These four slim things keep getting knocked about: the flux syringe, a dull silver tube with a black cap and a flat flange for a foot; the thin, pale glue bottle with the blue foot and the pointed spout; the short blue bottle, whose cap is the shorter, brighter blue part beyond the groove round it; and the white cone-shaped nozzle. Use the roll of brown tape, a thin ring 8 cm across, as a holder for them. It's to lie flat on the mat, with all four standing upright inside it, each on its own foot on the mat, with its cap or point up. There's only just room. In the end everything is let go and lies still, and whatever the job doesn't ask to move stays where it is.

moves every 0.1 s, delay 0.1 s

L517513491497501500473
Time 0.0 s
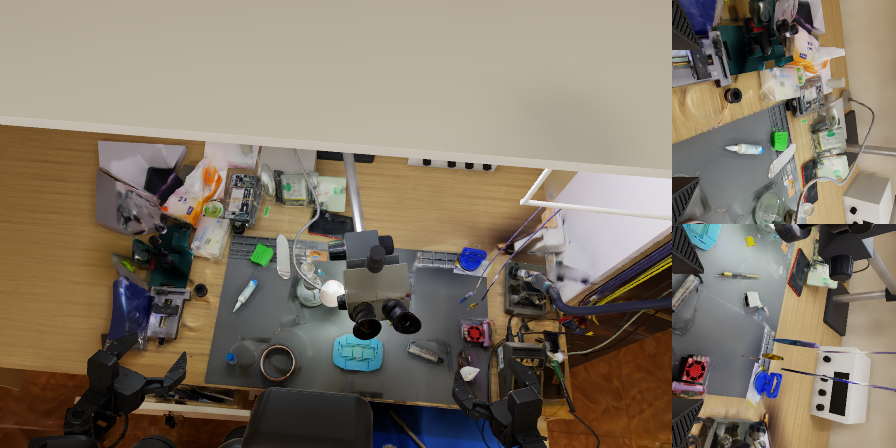C564 R583778306483557581598499521108e569730171 L416783317528560575593501464108e411737185

L534526482495502500473
L547533477495501499460e498470487
L550535476495499499463e491469489
L550535473495500498468
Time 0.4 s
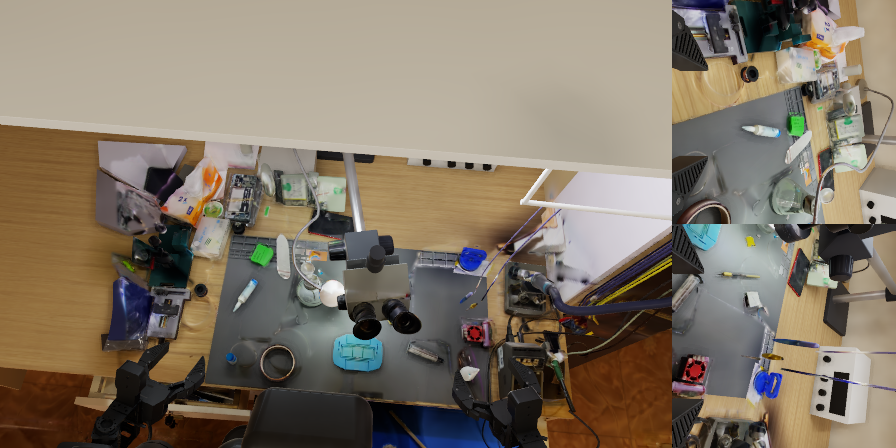C564 R583778306483557581598499521108e569730171 L428793311527564572593501464073e411731182

L546530475496500497480
L529520485498499499490e487490501
L514510494500498500500e479492505
L506505497
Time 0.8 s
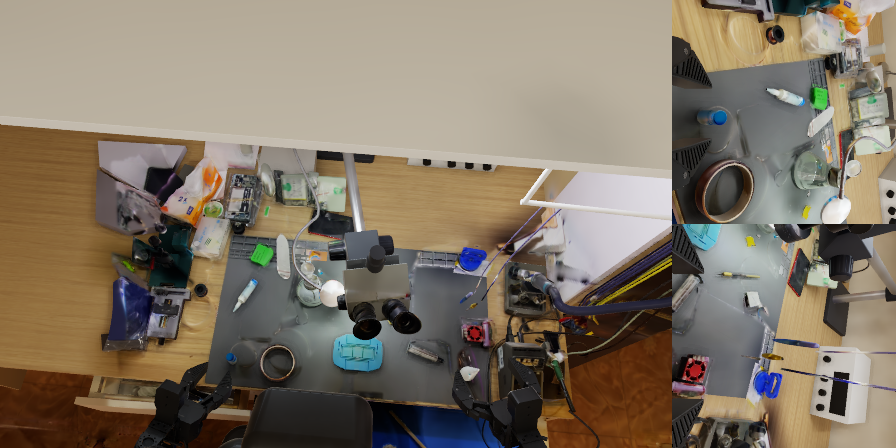C564 R583778306483557581598499521108e569730171 L441803304525566571594500466048e409725181

L503503497
hold
hold
L503505511501500500500
L506509521502501499500
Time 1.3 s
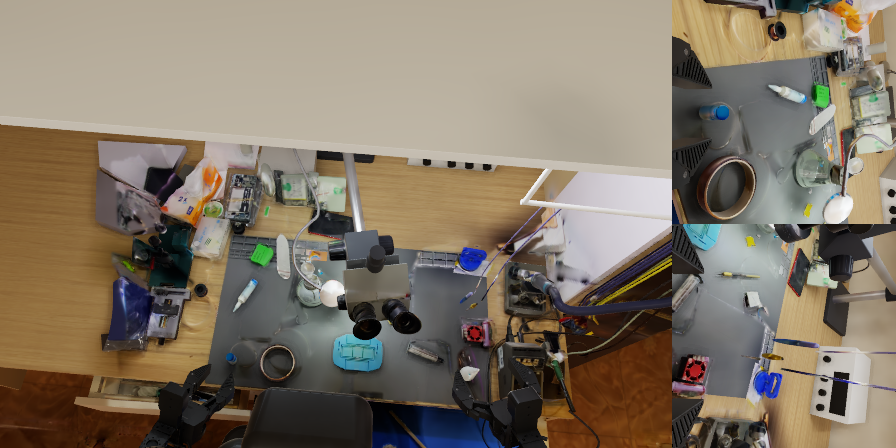C564 R583778306483557581598499521108e569730171 L442804303525566571594500466047e406726182

L507514525e485532521
L506519523e485531523
L505518516499500500500
L504514511
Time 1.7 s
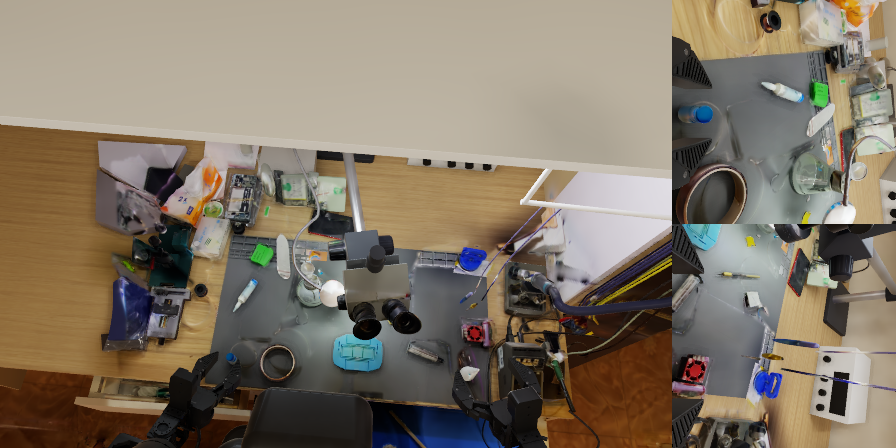C564 R583778306483557581598499521108e569730171 L445810312526565572594500466047e402736189

L503510506
L501508502499500501500
L500503501499500501460
L500500501500500500460
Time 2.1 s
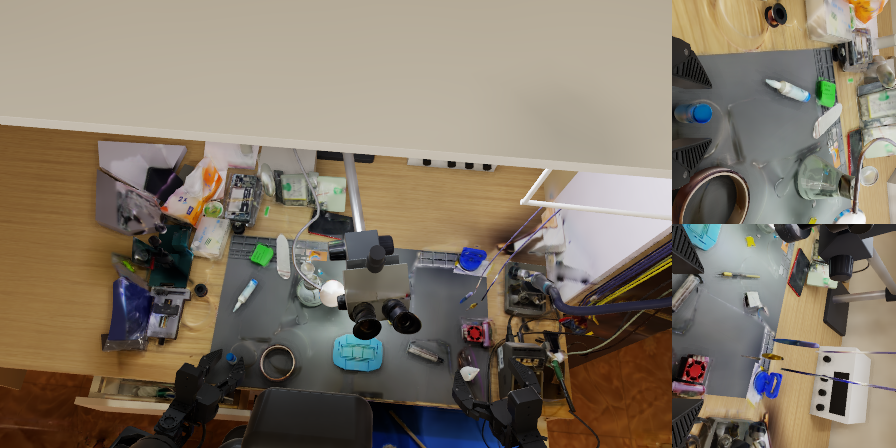C564 R583778306483557581598499521108e569730171 L446815313526566571594500466042e402741192

L501499502500500500463
L501499501500500500482
L500499501500500500488
L500499501500500500488
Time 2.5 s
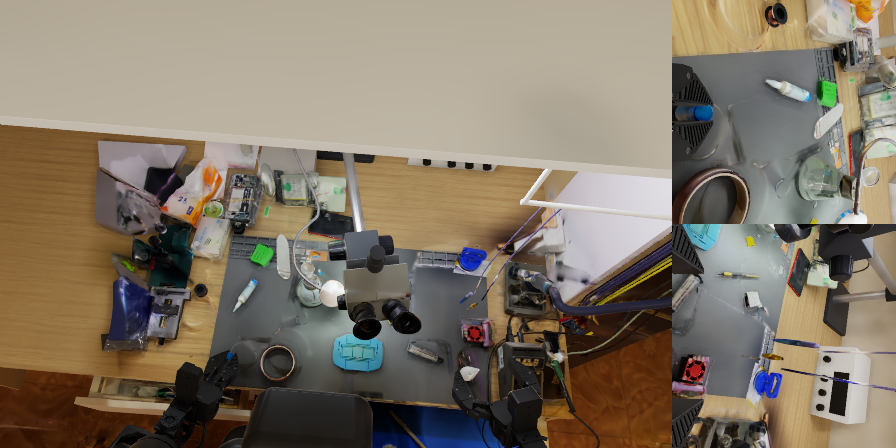C564 R583778306483557581598499521108e569730171 L446815314526566570594500466013e402741192

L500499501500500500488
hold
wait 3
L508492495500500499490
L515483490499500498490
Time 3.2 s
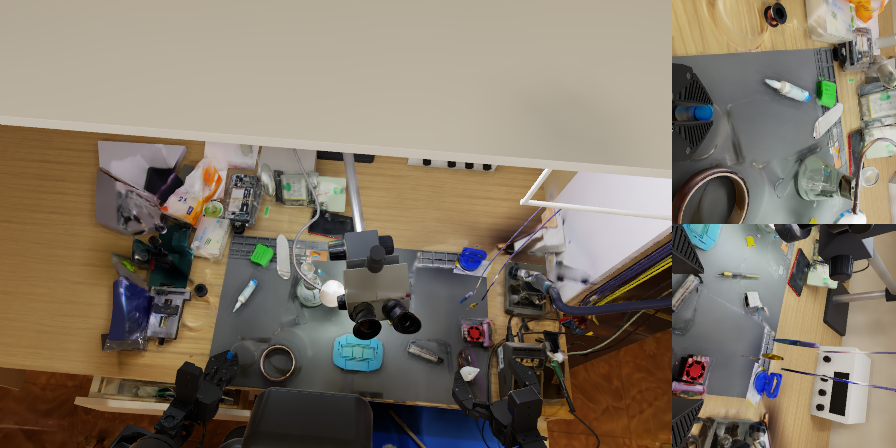C564 R583778306483557581598499521108e569730171 L446814314526566571594500466013e403741191

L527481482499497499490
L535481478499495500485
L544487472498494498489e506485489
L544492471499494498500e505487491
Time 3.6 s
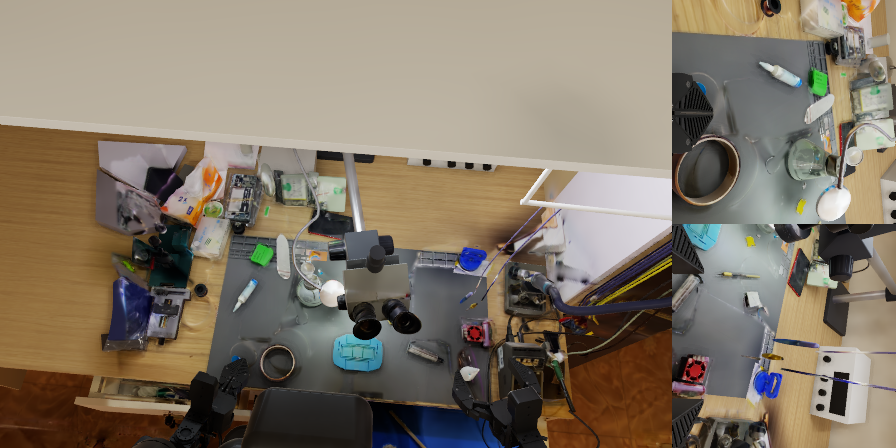C564 R583778306483557581598499521108e569730171 L456806307521566572596500472000e405737187

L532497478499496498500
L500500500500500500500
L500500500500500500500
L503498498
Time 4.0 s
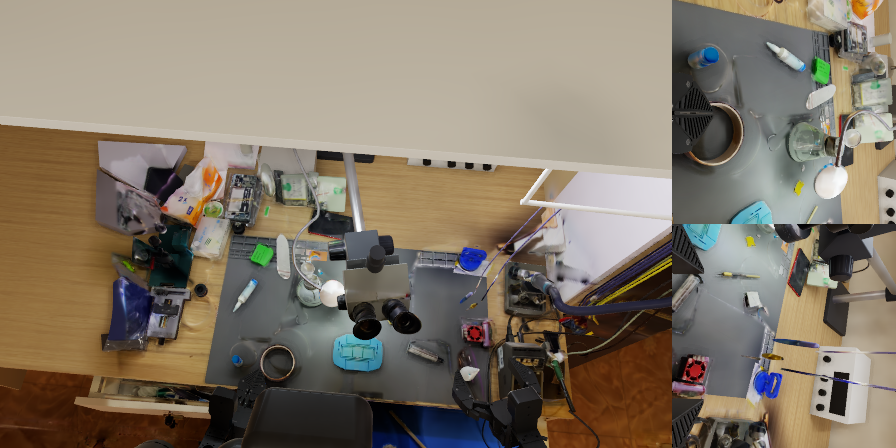C564 R583778306483557581598499521108e569730171 L463805302518566573597500476000e406734185

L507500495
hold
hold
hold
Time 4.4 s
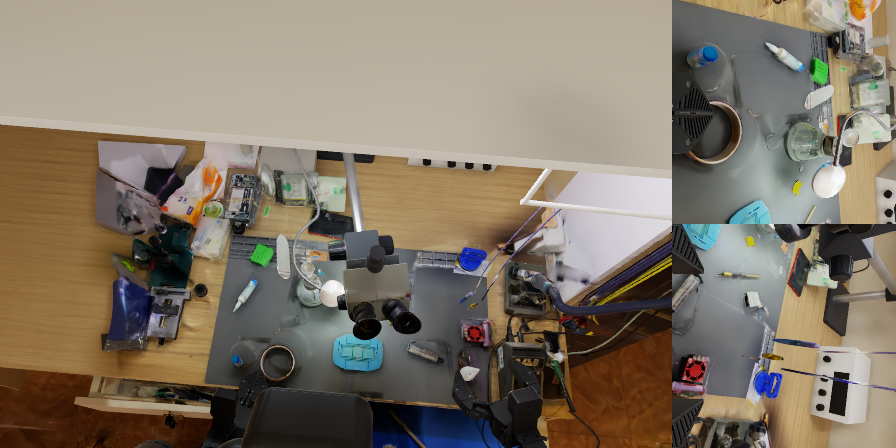C564 R583778306483557581598499521108e569730171 L464804301518566573597499476000e406733185

L481502499499501502526
L462502499498503503526
L454500502497505504539
L455499503496506503526
L470498502496505502518
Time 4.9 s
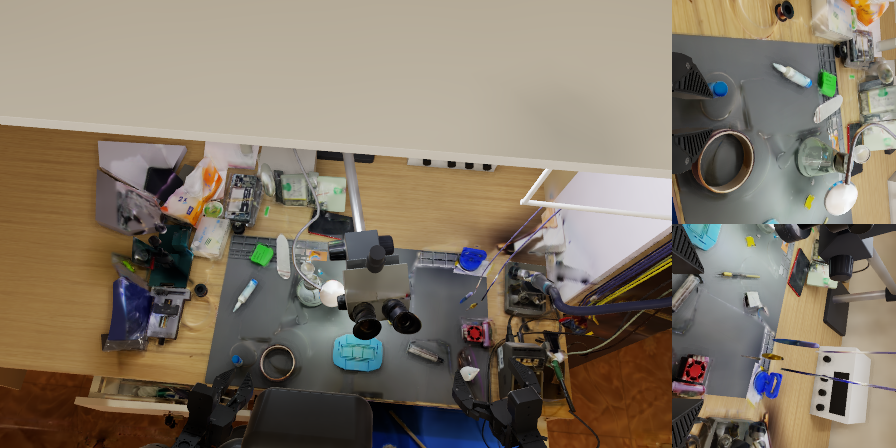C564 R583778306483557581598499521108e569730171 L452805301521570569596500471033e402728185

L484499500497504501508e485494506
L496499500e489497505
L497500500
hold
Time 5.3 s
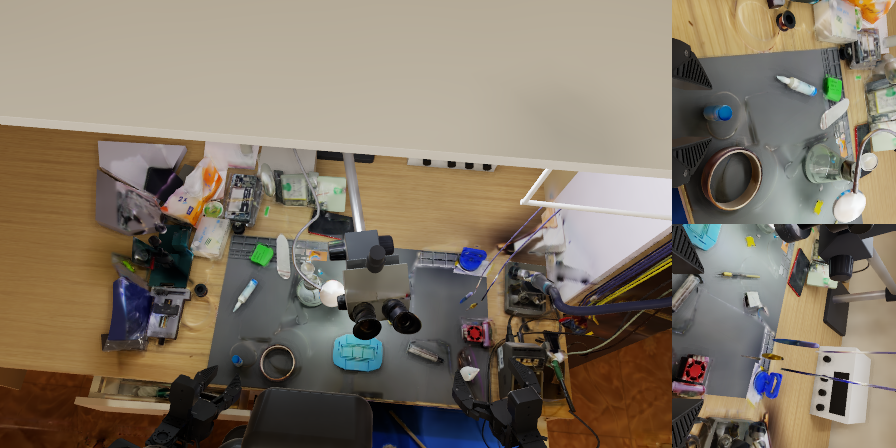C564 R583778306483557581598499521108e569730171 L446805302523572565594500467045e397727187

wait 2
L503506510
L506511521502500500500
L508514525
L507520520
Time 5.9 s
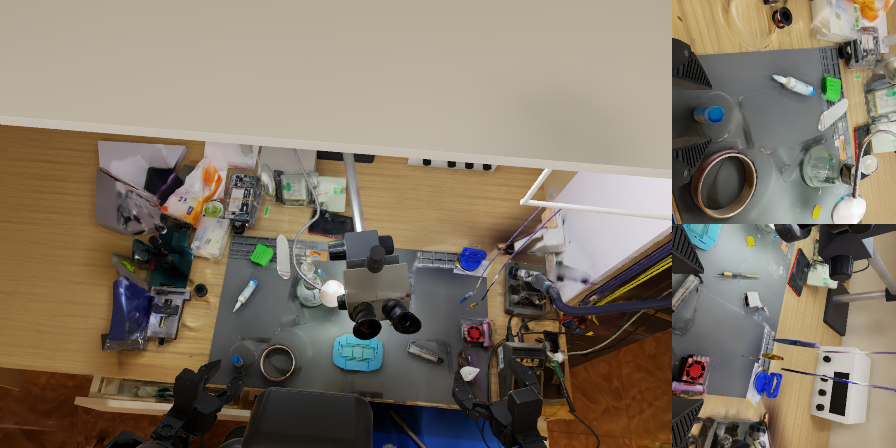C564 R583778306483557581598499521108e569730171 L447808307523571566594500467046e397733190

L505519515499500500500
L503516510
L502510505
L501507502499500501500
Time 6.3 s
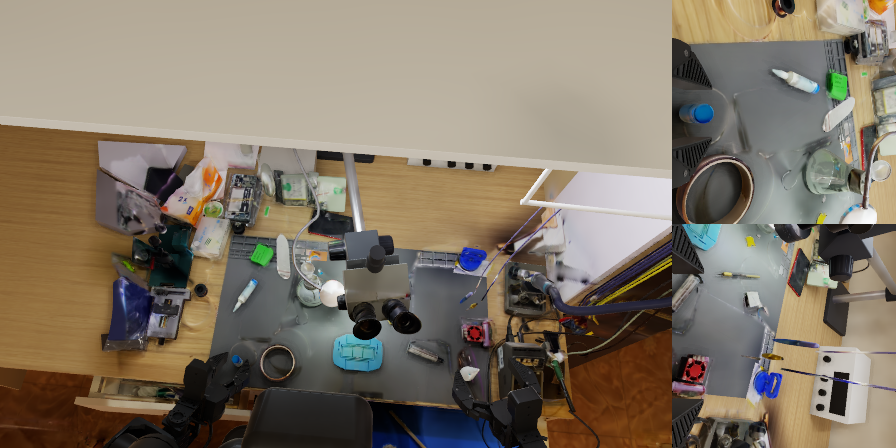C564 R583778306483557581598499521108e569730171 L449815312524572566594500467046e398742196

L501503501499500501460
L501500502500500500460
L501499501500500500465
L501499501500500500484
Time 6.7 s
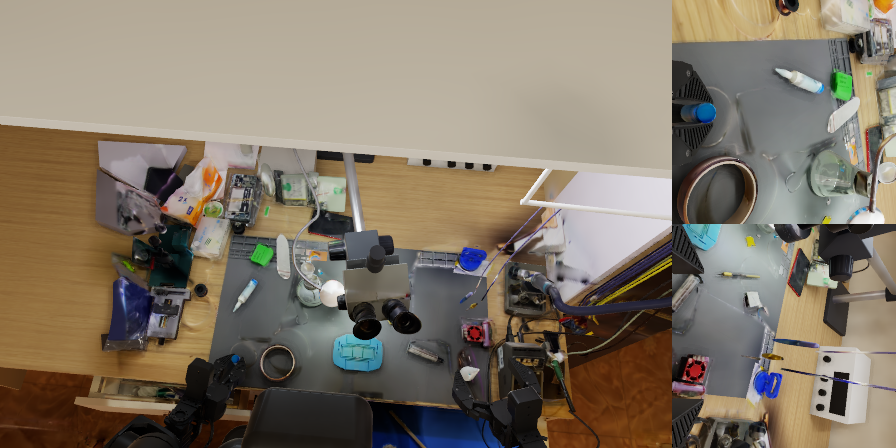C564 R583778306483557581598499521108e569730171 L449816312523573565594500467015e398743196

L501499501500500500488
L501499501500500500488e496499502
L501499500500500500488e496498502
hold
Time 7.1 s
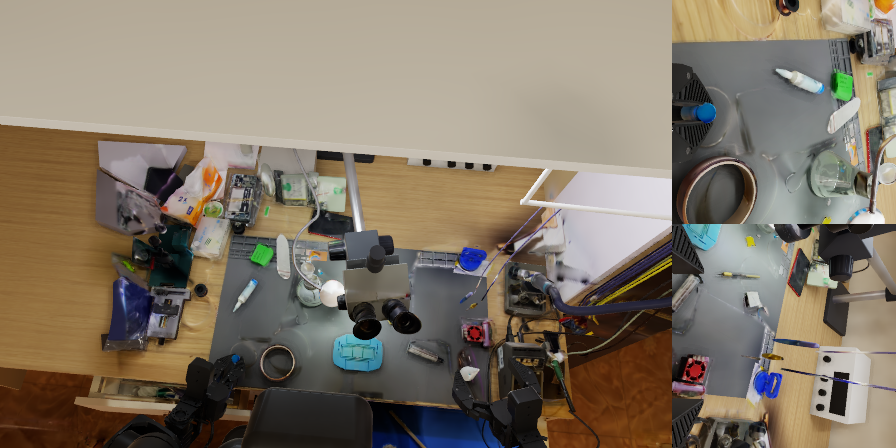C564 R583778306483557581598499521108e569730171 L449816312523573565594500467013e397743197

hold
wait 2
L504492499500500499490
L509485497500500497490
L515481494501495498490
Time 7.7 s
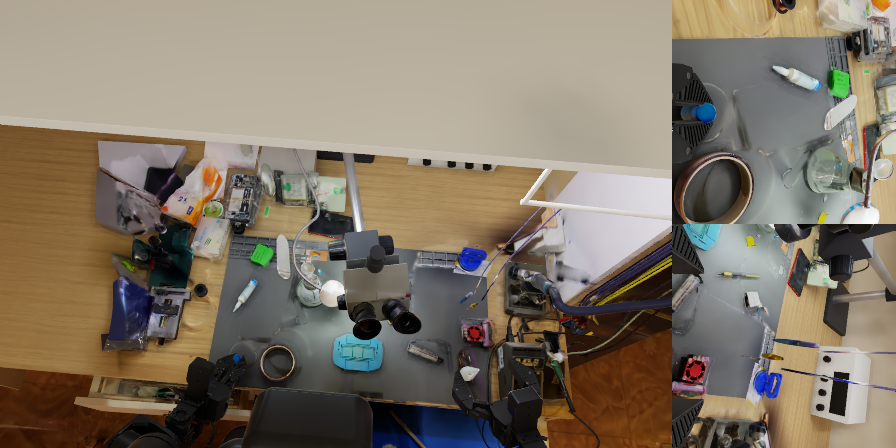C564 R583778306483557581598499521108e569730171 L451814312524572565594499467013e398743196

L520481492501489500490
L530485490499487498490
L533488492499486498490
L522493495499489499490e518512500
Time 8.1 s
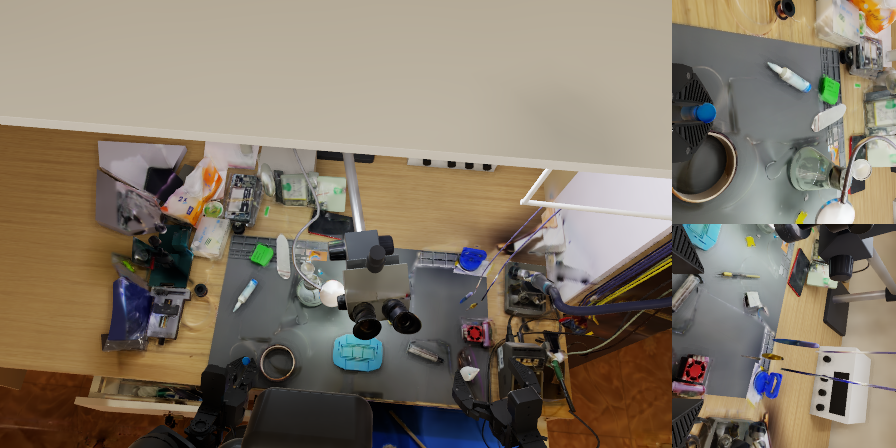C564 R583778306483557581598499521108e569730171 L458807309512572569599500483013e406744192

L513499496499493500490e506509504
L504501499499497502490
L503501499
hold
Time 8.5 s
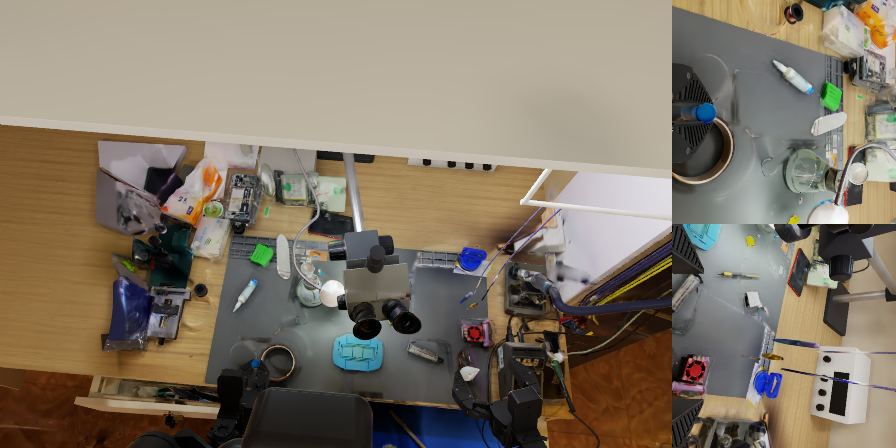C564 R583778306483557581598499521108e569730171 L462806307505573568600500492013e411748192

hold
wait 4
L504498516502500499490
L509496531504500499490
L516498527
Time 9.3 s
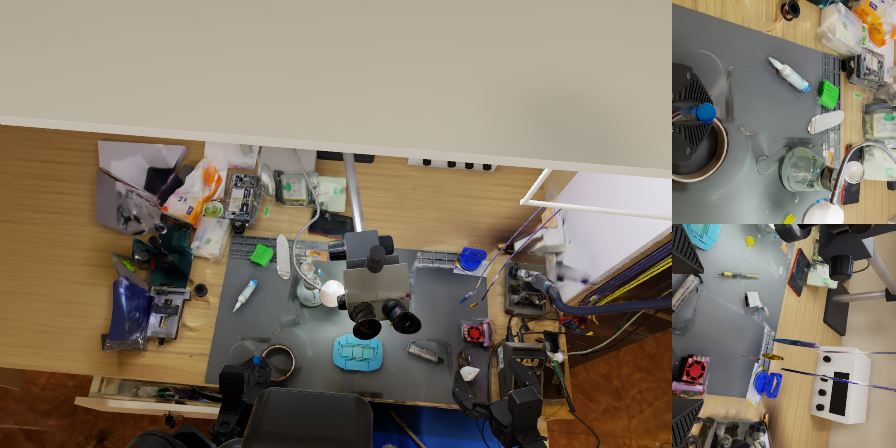C564 R583778306483557581598499521108e569730171 L464806311506572569600500492013e412751194

L522502515500501499490e504525525
L520507505e498517520
L513508502499501502490
L507513497
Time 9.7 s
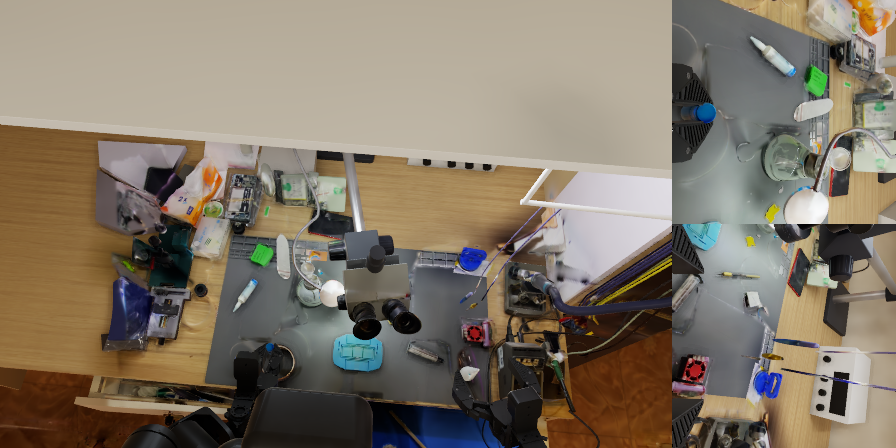C564 R583778306483557581598499521108e569730171 L470806317507571570600499492013e415759202

L503515499e491502506
L500517499e486501507
L499516501
L500513501
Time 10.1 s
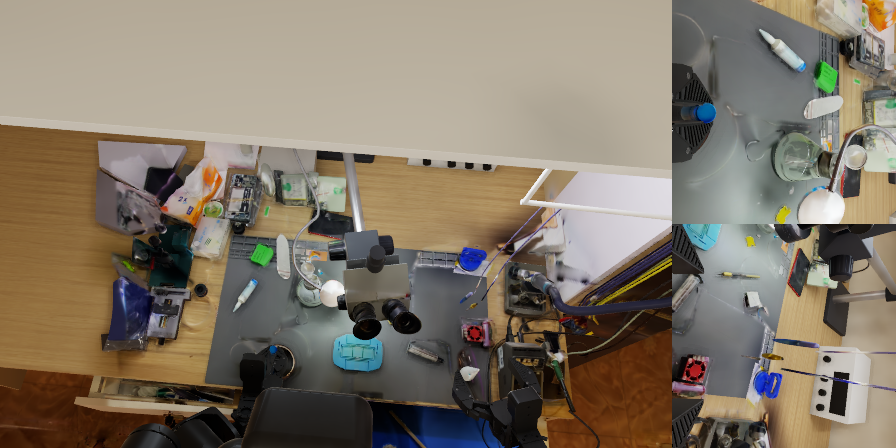C564 R583778306483557581598499521108e569730171 L471812316506572569600500492013e413761205

L500511501
L500508501
L500506500e492501505
L501503500e492500505
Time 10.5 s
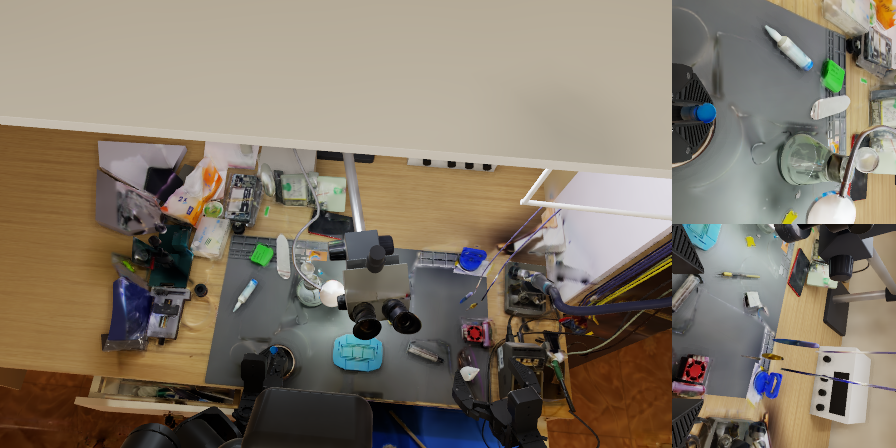C564 R583778306483557581598499521108e569730171 L471816317506572569600500492013e412761206

hold
hold
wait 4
L500500500500500500516
L500500500500500500516
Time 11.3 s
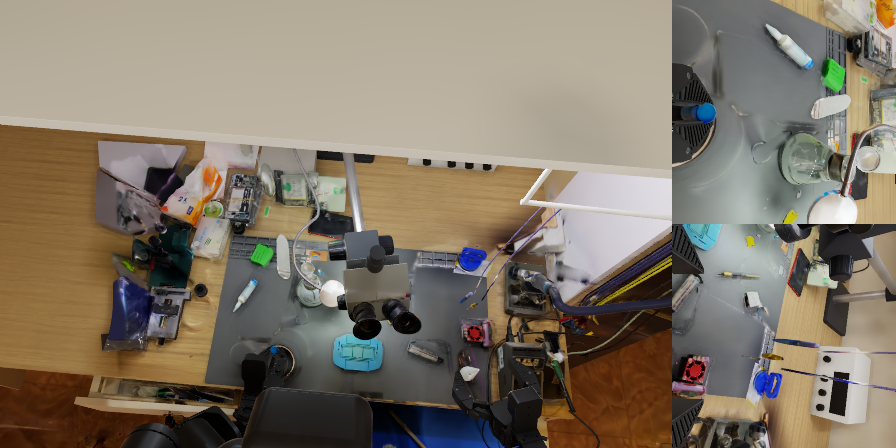C564 R583778306483557581598499521108e569730171 L471816317506572569600500491014e411761207

L500500500500500500513
L500500500500500500506
hold
hold
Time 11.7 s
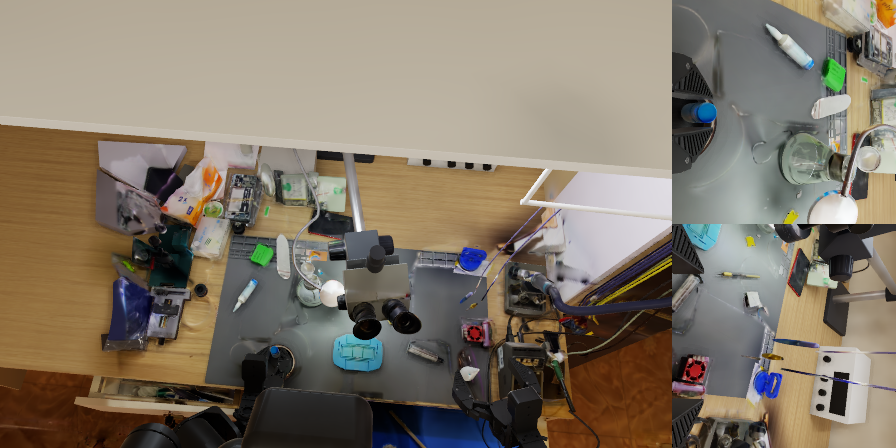C564 R583778306483557581598499521108e569730171 L471816317506572569600500491028e411761207

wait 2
L499495494
L499490488
L492481486
L485476487500500501500
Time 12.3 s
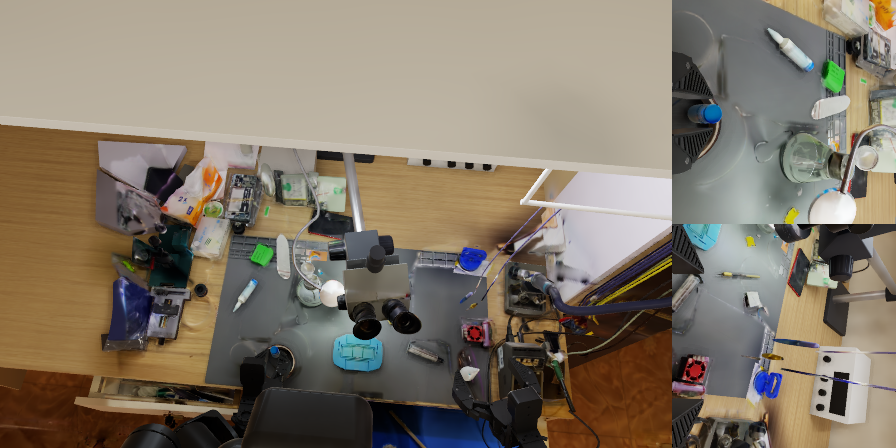C564 R583778306483557581598499521108e569730171 L471813314506572569600500491028e409759205

L474478500500504500505
L469483510499508497505
L457488528502511499510
L453495538503514500508e454487528
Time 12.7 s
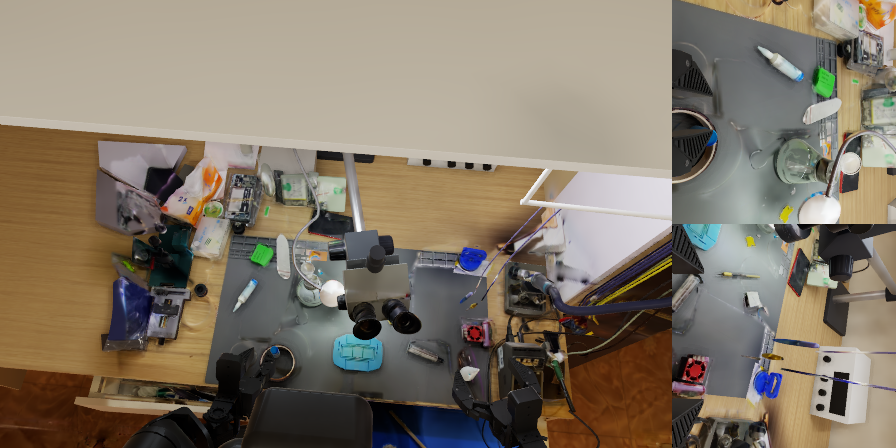C564 R583778306483557581598499521108e569730171 L462806315516573567598496482033e399753205

L454502548504515504511e454492540
L459505554506515505508
L469507549505513503506
L471509543503511503500
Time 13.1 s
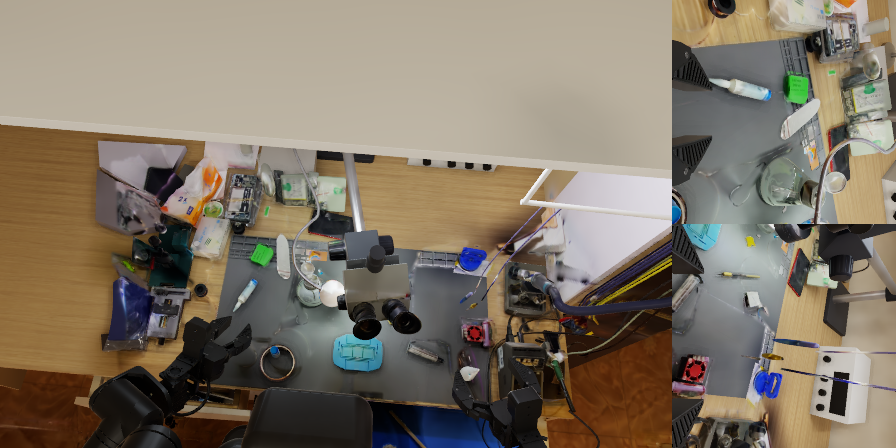C564 R583778306483557581598499521108e569730171 L449807333530569565591499459044e384750220

L483506527501508501500
L492504513500506499500
L499502503500503499500
L498501502
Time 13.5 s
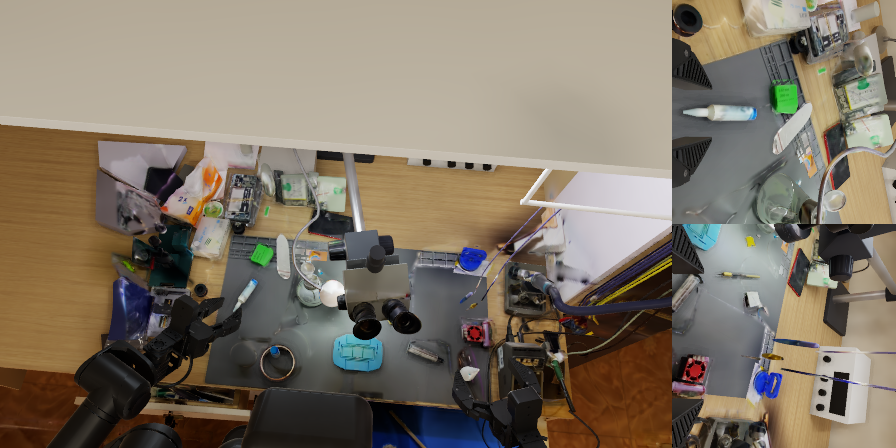C564 R583778306483557581598499521108e569730171 L444810343537569562586499449045e378748231

hold
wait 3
L505504509
L510508518501501499500
L511514521
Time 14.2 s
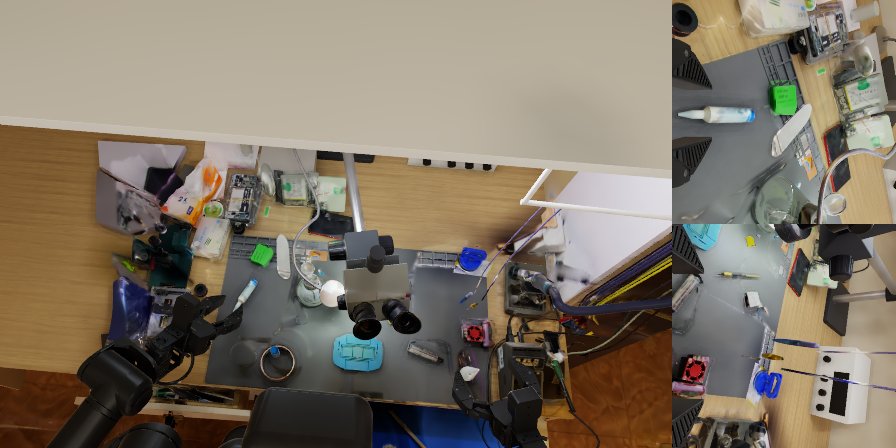C564 R583778306483557581598499521108e569730171 L445811346537568563586500449045e379749233

L511519519
L509517513
L507514509
L504510504499500501500
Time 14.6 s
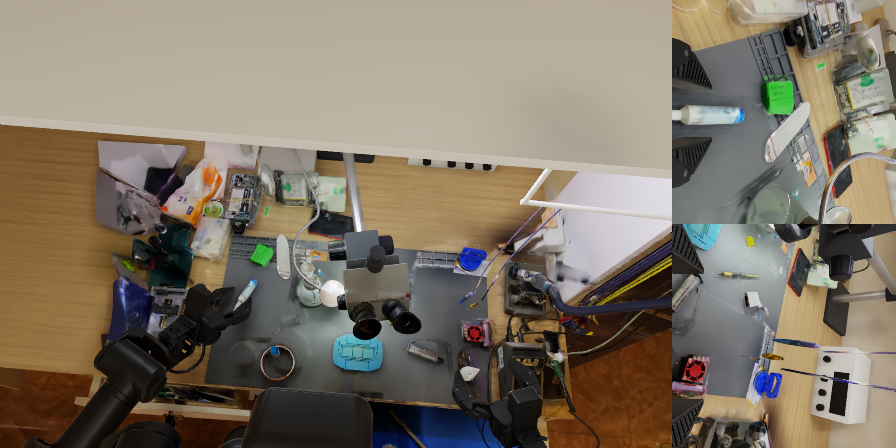C564 R583778306483557581598499521108e569730171 L449817352538568563586500448045e382755239

L503507501
L501503501500500500460
L500502500500500500460
L500502499499500500465
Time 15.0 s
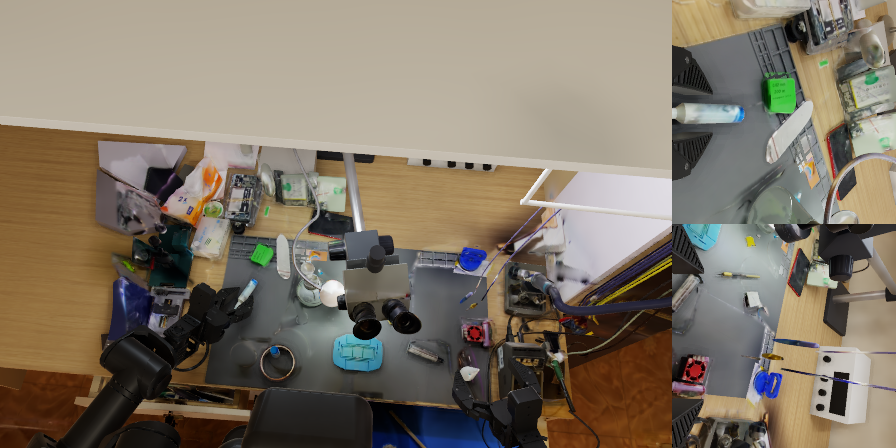C564 R583778306483557581598499521108e569730171 L450819353538568563586500448026e383756241

L499503498499500500484
L499503498499500500488
L499503498499500500488
L499503498499500500488
L499503498
L499503498
L499502498
L499502498
L499503498
L500502499
L500502499
L499502499
L498494497499499499490
L497486495498498497490
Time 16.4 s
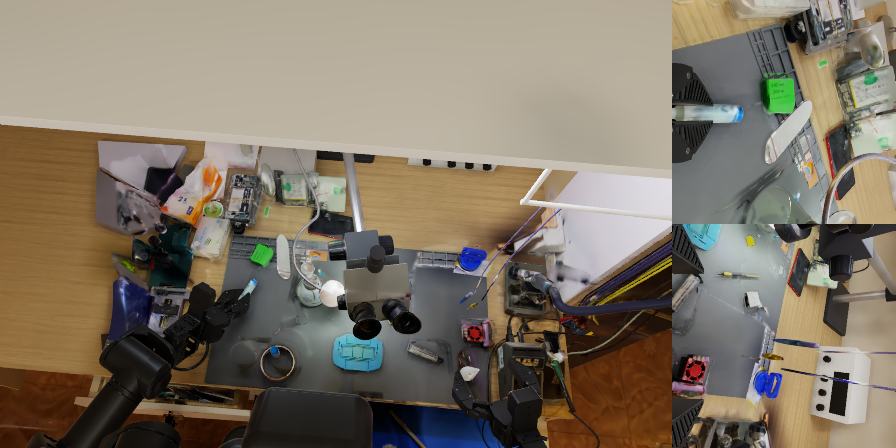C564 R583778306483557581598499521108e569730171 L449819353538568562586499449014e383756240

L497477489494494489490
L497471486490491482490
L496473481483488477490
L496475478479486474490
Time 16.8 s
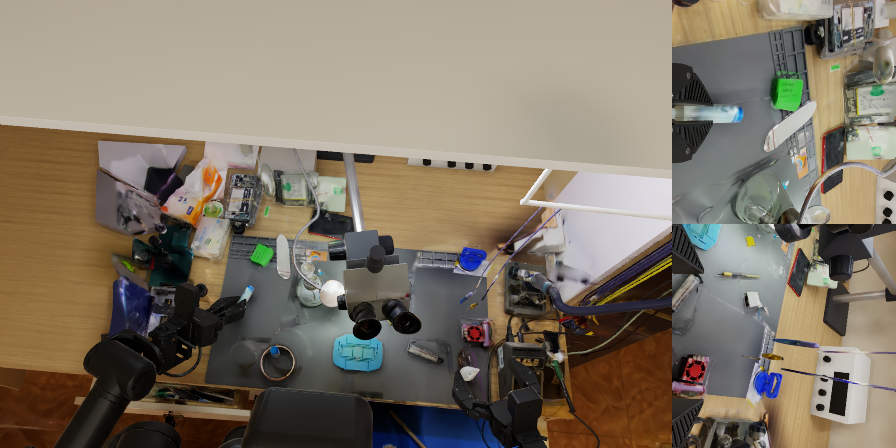C564 R583778306483557581598499521108e569730171 L449812345546570554587474459014e384756236

L497480476476485475490
L497487475473485476490
L500488475471484479490
L501492473468484482490
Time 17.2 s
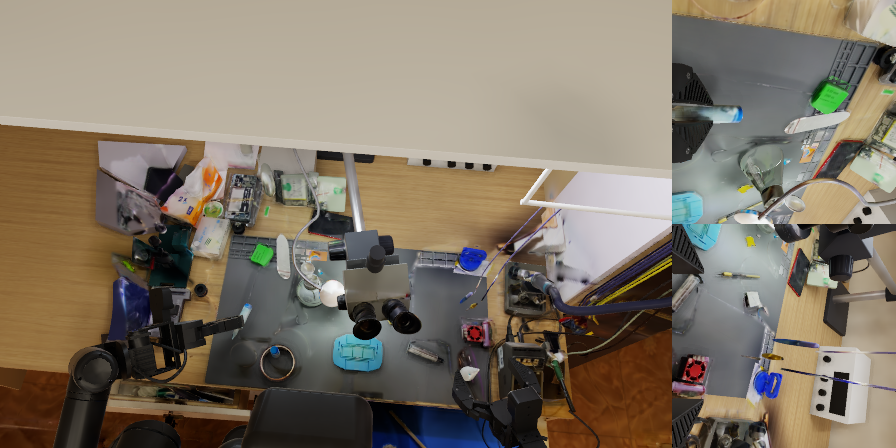C564 R583778306483557581598499521108e569730171 L451806332562569536576435496014e389760232

L504493473464480483490
L505496474461478484490
L510497477461477487490
L512496482462476490490
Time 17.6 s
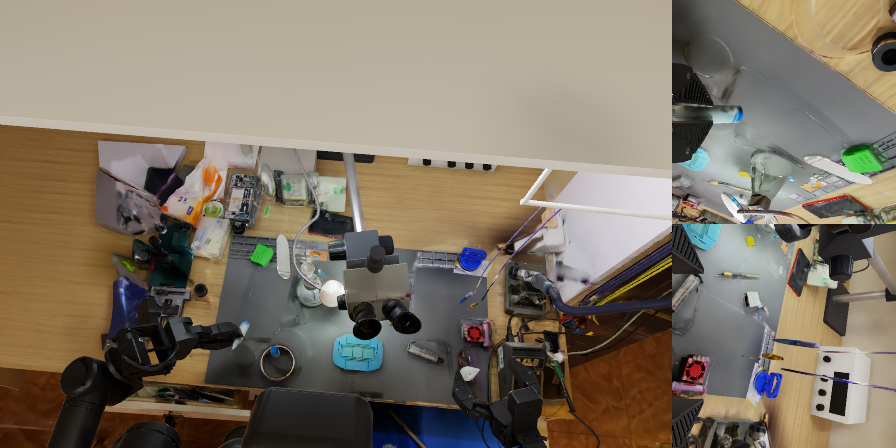C564 R583778306483557581598499521108e569730171 L452802322569569520552433553014e386756228

L516493484464475492490
L517494486464475494490
L518493488468477495490e506508506
L517493491472478497490e501508515
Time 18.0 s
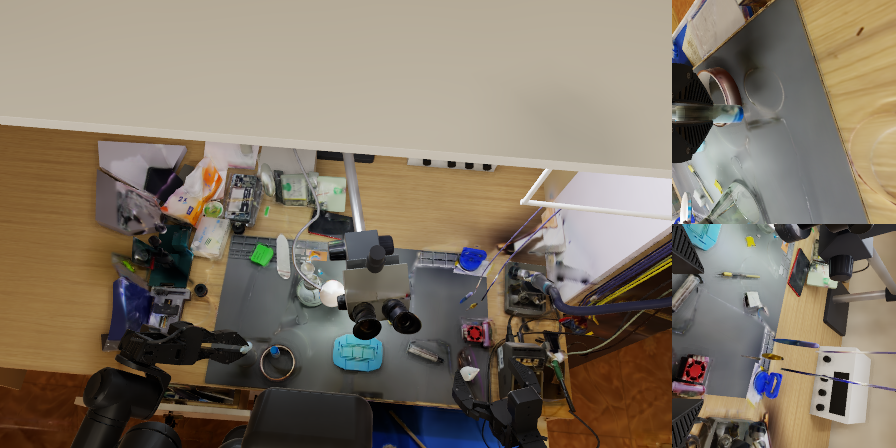C564 R583778306483557581598499521108e569730171 L456802316570571507518473594014e389758224

L511496492480485499490
L507498495488491499490
L503498499494495500490
L502497501e497499504
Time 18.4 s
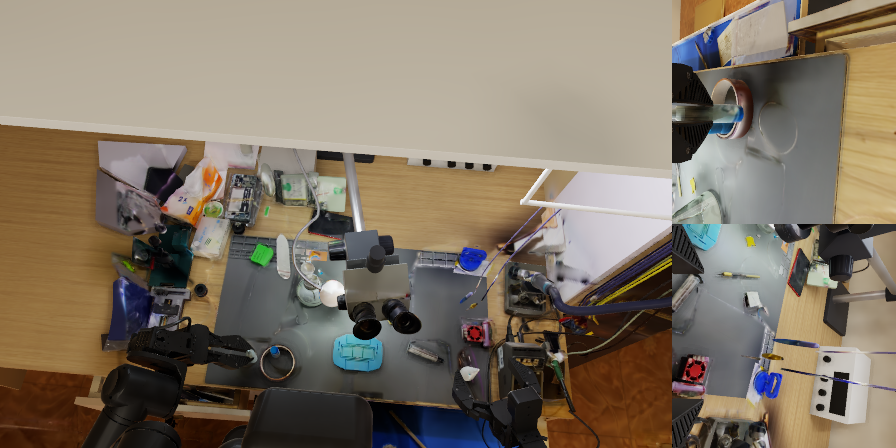C564 R583778306483557581598499521108e569730171 L459802312570572501498500600014e390760228

L501497502
L500497501
L501497501
L501498501
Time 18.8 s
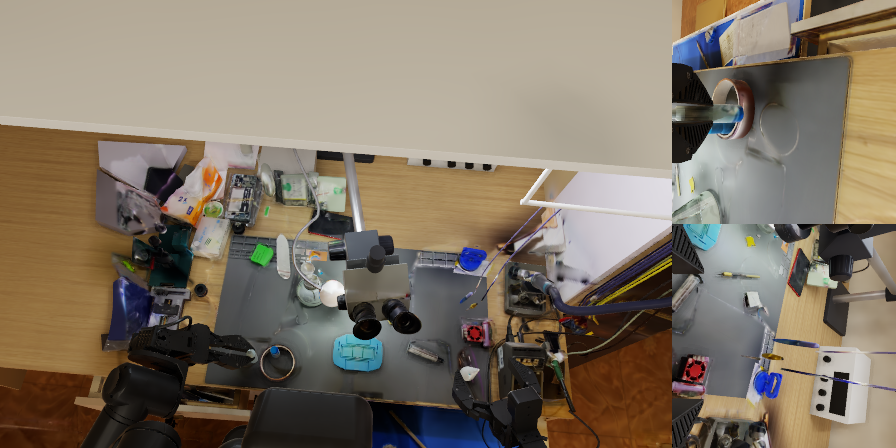C564 R583778306483557581598499521108e569730171 L459802312569572501497501600014e390760229

hold
hold
L512498500501501500490
L524497499501502499490
L524500498
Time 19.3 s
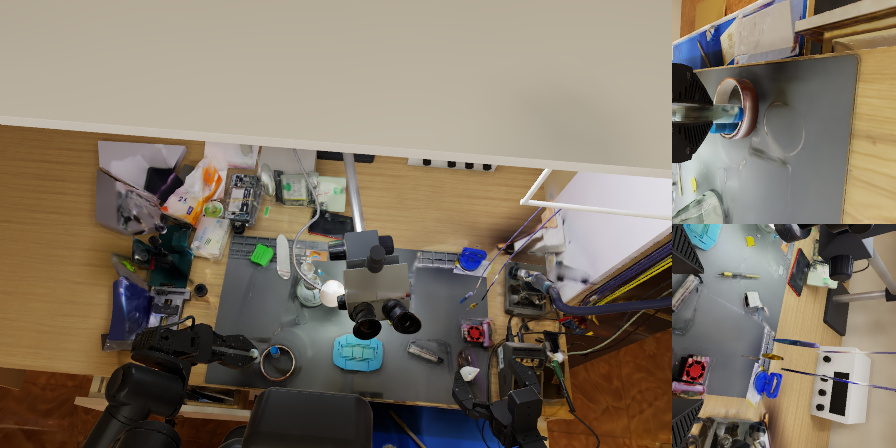C564 R583778306483557581598499521108e569730171 L462801312570572501498500600014e390760230

L517504499500500500490
L509509499e498500504
L504512499499499500490e497498501
L498516499
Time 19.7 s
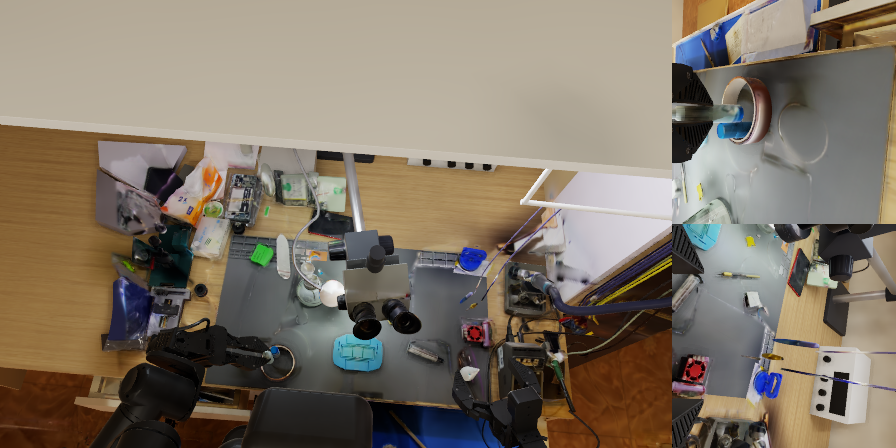C564 R583778306483557581598499521108e569730171 L468803312570571502498500600014e391761233

L499517498
L499515499
L499513500
L499509500
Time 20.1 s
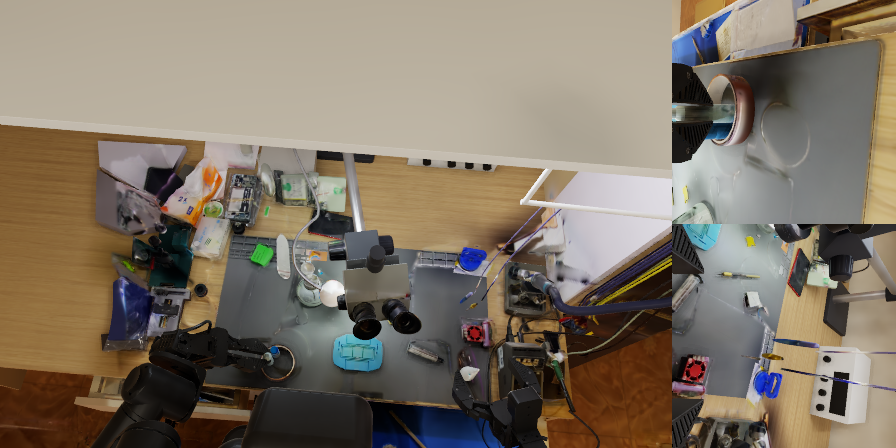C564 R583778306483557581598499521108e569730171 L468809312570572501498500600014e391761232

L500506500501500500490
L500504500
L499504498
L498504498
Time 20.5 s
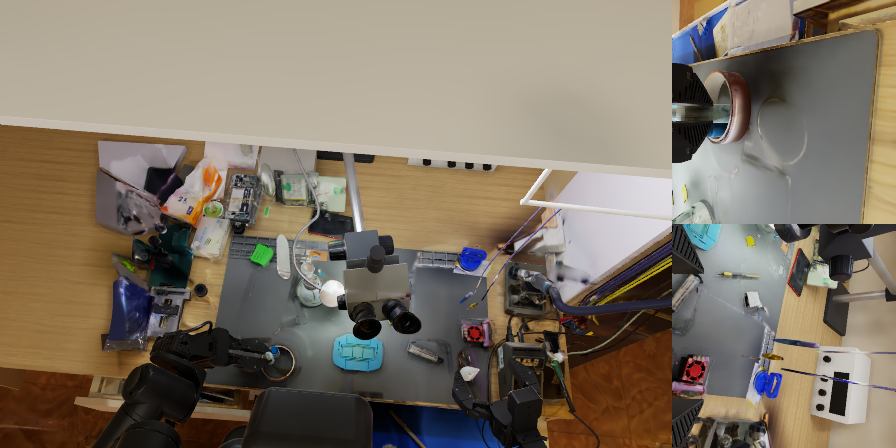C564 R583778306483557581598499521108e569730171 L468810312570571502498499600014e391761232

L498504498
L499504498
L498504498
L498504498
L498504498
L498504498499499501516
L498504498499499501516
L499504498499500500513
L500501500499500500505
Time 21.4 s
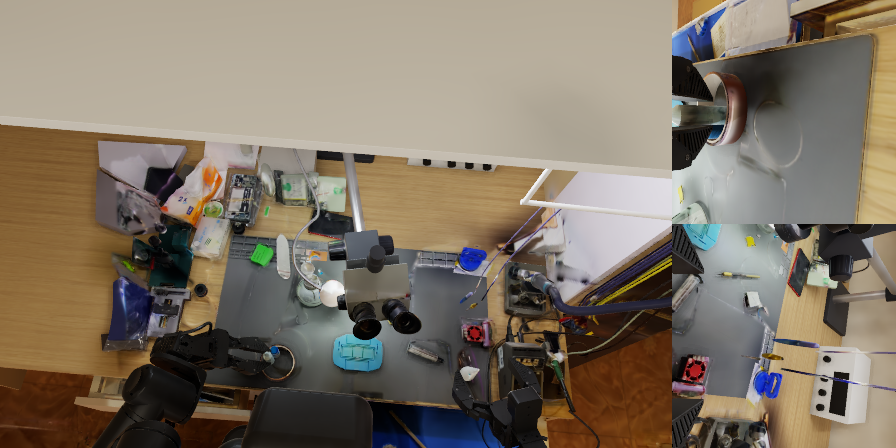C564 R583778306483557581598499521108e569730171 L468811312569572502498499600025e391761231

hold
hold
hold
hold
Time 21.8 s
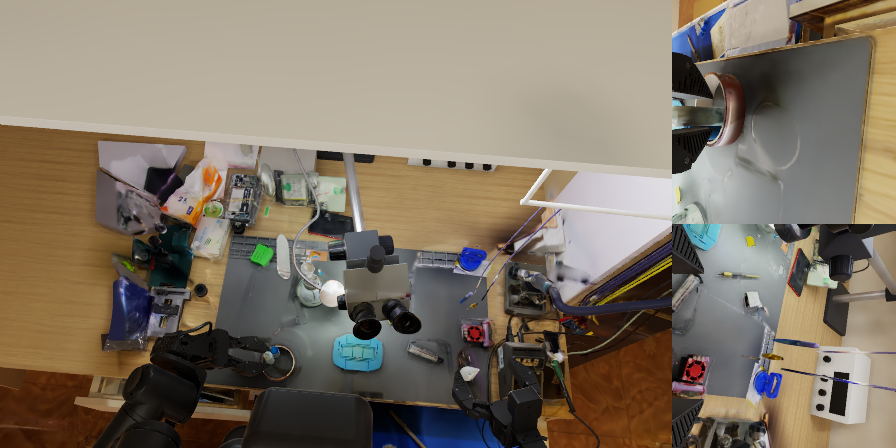C564 R583778306483557581598499521108e570730171 L468811312569572502497500600028e391761231

R505504502495497497489 L494493501
R511508504491495494489 L488486502501499500500
R512509505486497495471e555505528 L479478502
R510514501482501498476e556515541 L474474500501499501500
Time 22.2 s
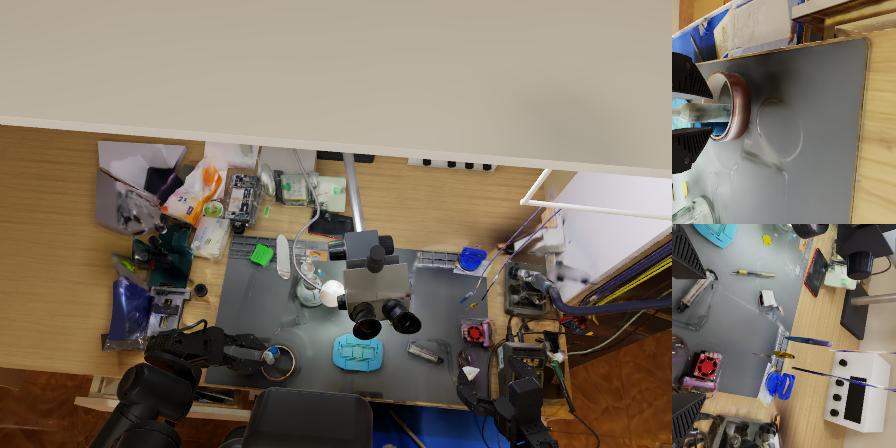C564 R586781306482566573597499524098e578733175 L465807312570572502497499600028e390760231

R503513499482509500463 L469470501
R496512499484518503474 L468467500
R489512499488523502474e511538548 L469467500
R488518493487528501485e518503522 L472469499
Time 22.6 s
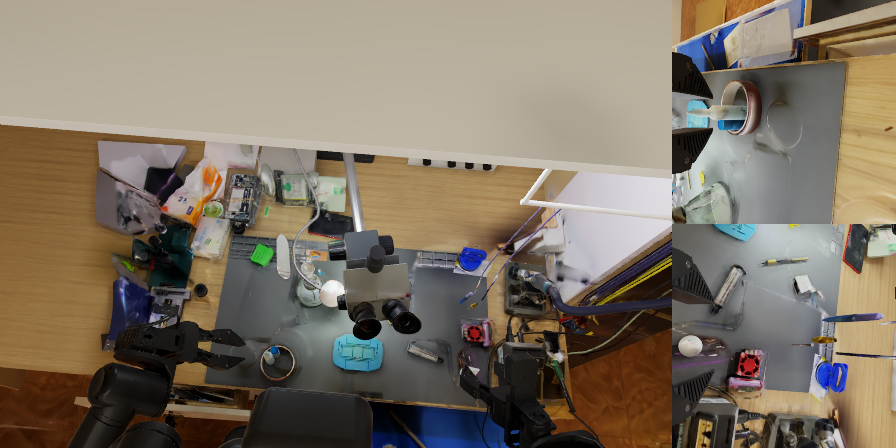C564 R586788304490581558599506508059e591746191 L453794312569572503497499600028e387757228

R488528483486530500490e512496507 L481478498499500500500
R491537476484532498500e500502502 L488485497
R497536475486527497500 L494493499
R500529479489519497500 L497498500
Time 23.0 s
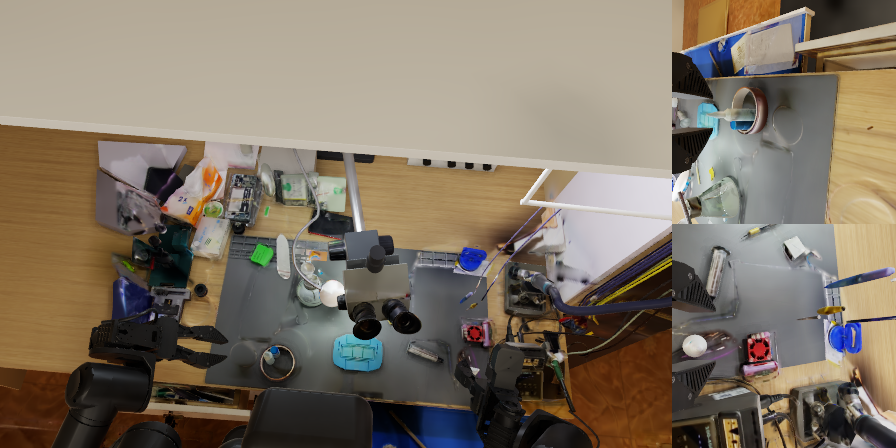C564 R586794303510585551597503477047e593748196 L447786312569572502498499600028e385755228

R495514491496506500500
R499502500
hold
hold
